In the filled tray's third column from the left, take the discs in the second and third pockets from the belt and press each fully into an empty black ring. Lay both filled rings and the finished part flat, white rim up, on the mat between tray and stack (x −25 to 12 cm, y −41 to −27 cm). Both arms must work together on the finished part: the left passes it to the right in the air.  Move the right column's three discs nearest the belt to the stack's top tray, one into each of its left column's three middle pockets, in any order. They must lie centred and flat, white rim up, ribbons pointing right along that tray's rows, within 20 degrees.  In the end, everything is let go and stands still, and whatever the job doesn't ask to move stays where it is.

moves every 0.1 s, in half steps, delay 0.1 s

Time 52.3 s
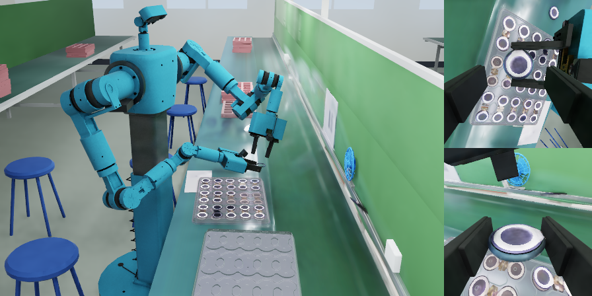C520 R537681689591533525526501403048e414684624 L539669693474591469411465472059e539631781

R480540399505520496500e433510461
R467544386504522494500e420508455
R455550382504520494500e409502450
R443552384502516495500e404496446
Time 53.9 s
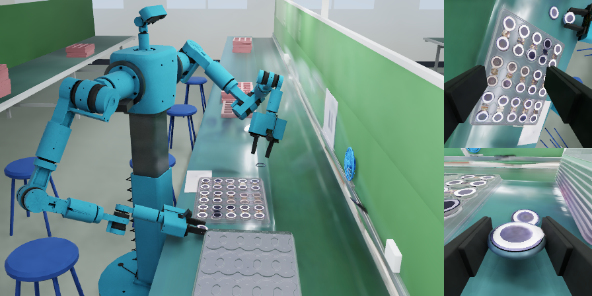C520 R485717629594533512513500401048e350667588 L539669693474591469411465472059e539631781

hold
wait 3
R501502502
R501504502
R500504500
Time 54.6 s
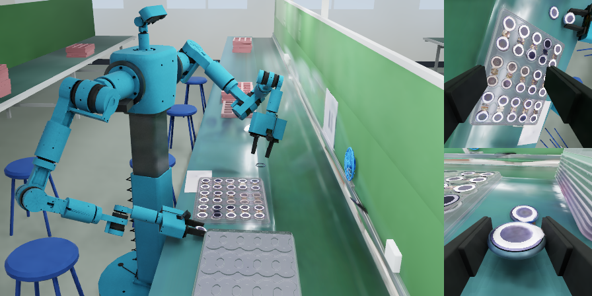C520 R484718628593534512513500401048e350666587 L539669693474591469411465472059e539631781

R500506500
R502504499
R501504502
R501504502
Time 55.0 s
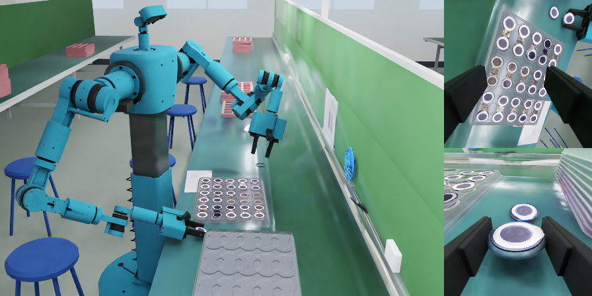C520 R484719628593534512513500401048e350666587 L539669693474591469411465472059e539631781

R501506502
R500506500
R500504500
R501504502
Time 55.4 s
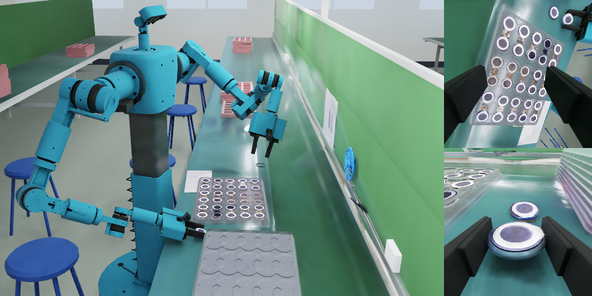C520 R484720628593534512513500401048e350666587 L539669693474591469411465472059e539631781

R503506501
R502506499
R500504500
R501504502
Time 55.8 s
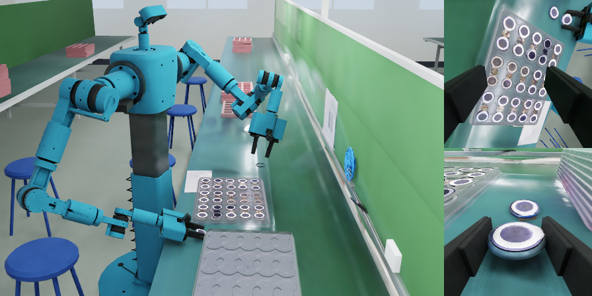C520 R484721628593534512513500401048e351667587 L539669693474591469411465472059e539631781

R501506502
R501504502
R500504500
R500500500
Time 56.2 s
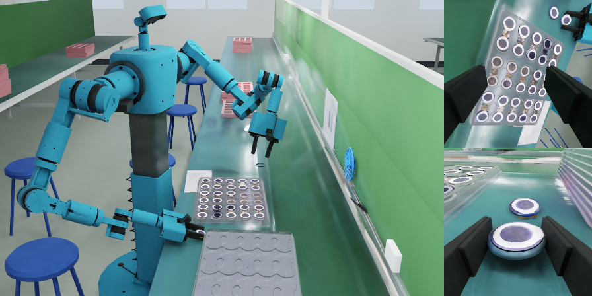C520 R484721628593533512513500401048e351667587 L539669693474591469411465472059e539631781

R500500500
hold
hold
R500500500500500500520
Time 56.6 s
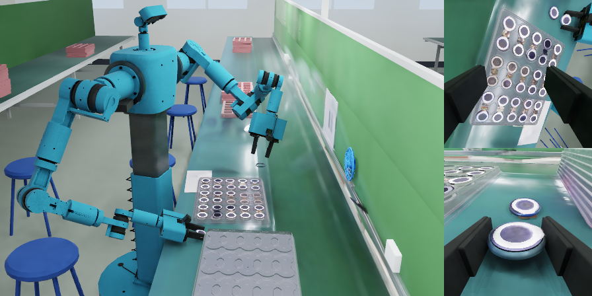C520 R484721628593533512513500401048e352667587 L539669693474591469411465472059e539631781

R500500500500500500520
R500500500500500500510
hold
hold
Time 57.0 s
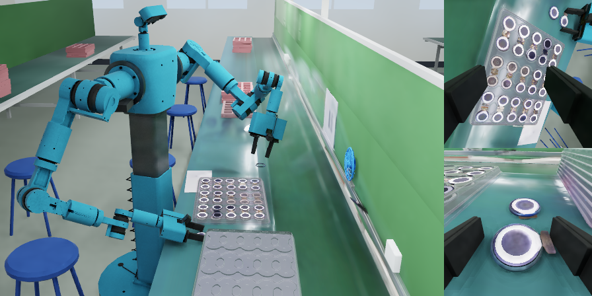C520 R484721628593533512513500401068e351667587 L539669693474591469411465472059e539631781

hold
R500456500
R500410500
R515404522
R527416545
R532420559
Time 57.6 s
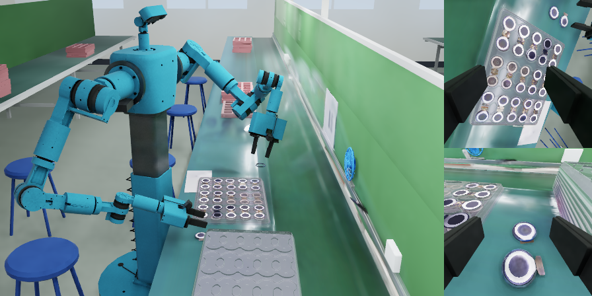C520 R486706631593534511513499401068e349667589 L539669693474591469411465472059e539631781

R534418553
R520452533
R505486509
hold
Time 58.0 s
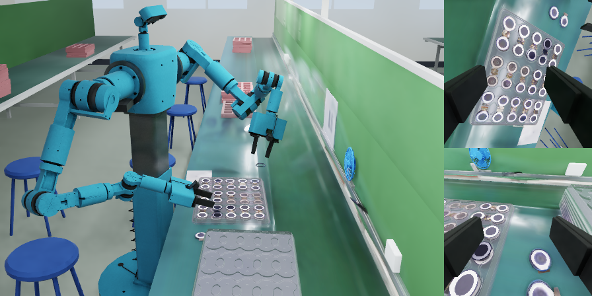C520 R491693639594533512513499401068e359670586 L539669693474591469411465472059e539631781

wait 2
L499508503502502499500e497506499
L492530507502506495500e489524498
L483556511503510490500e477548500
L475578513504512488500e463566498
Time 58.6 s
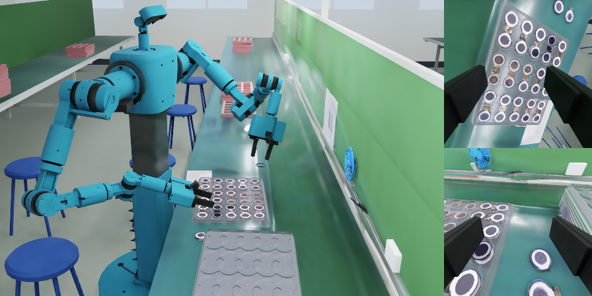C520 R491693639593533512513499401068e359670586 L539674695476593471409468474059e537635781

L466592517505516485500e449582499
L456596520505518483500e439590501
L450594520502518482500e427594505
L442588523502518482500e417594507
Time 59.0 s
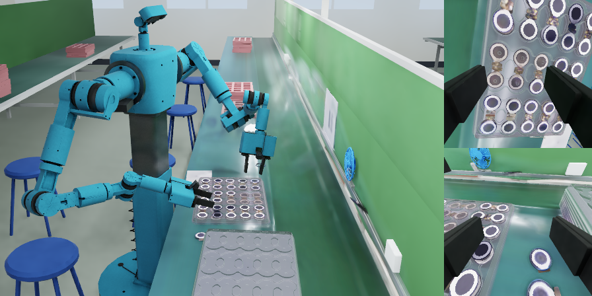C520 R491693639593533512513500401068e359670586 L532694699485596477403481484059e525652781

L434580524502516487500e409588507
L434568522500514489500e407580508
L440552522500512489500e410566509
L444542522500508489500e417556511
